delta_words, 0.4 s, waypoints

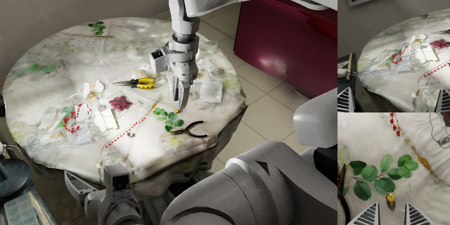R 33 727 770, -3 100 -2, -37 0 93, 35. L -183 670 459, -44 39 81, 89 26 36, 119. Camera 772, 0 71 70, 100 0 0

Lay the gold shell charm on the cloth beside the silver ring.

R left 7 down 20 near 6 tipaway 0 open 1 L close 1
